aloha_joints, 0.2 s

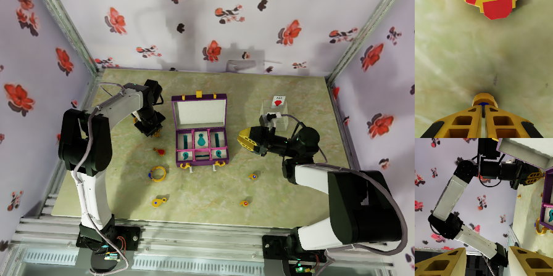R joints 6 93 30 68 -73 89, 303 -114 196, 19 98 3, 10 1 -99, 32. L joints -14 123 93 -60 1 -63, 393 215 24, -1 -1 -100, 77 -63 0, 2. Camera -21 -15 784, 47 2 -88, 6 -100 1
[-0.239, 2.141, 1.624, -1.053, 0.012, -1.091, 0.02, 0.102, 1.630, 0.521, 1.192, -1.275, 1.549, 0.32]

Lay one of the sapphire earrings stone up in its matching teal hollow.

[-0.240, 2.129, 1.647, -1.091, 0.013, -1.090, 0.00, 0.103, 1.643, 0.524, 1.208, -1.276, 1.557, 0.31]
